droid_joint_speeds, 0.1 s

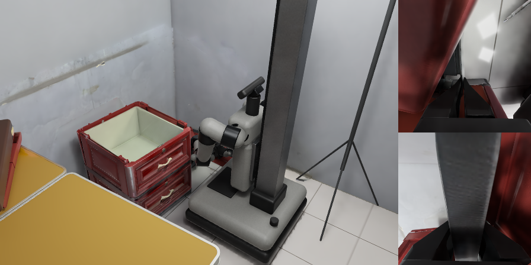R joints 25 19 11 -80 102 8 -27, 424 -348 74, 98 -13 -15, -15 1 -99, 32. L joints -10 -11 -48 -64 -78 43 -79, 413 -80 85, -4 5 -100, -99 11 5, 4. Camera -600 1236 1483, 48 -67 -56, -82 -58 0

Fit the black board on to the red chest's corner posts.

[-0.01, 0.01, 0.02, 0.00, 0.01, 0.03, -0.02, 1.00, 0.00, 0.00, -0.02, -0.03, -0.01, 0.05, -0.03, 1.00]
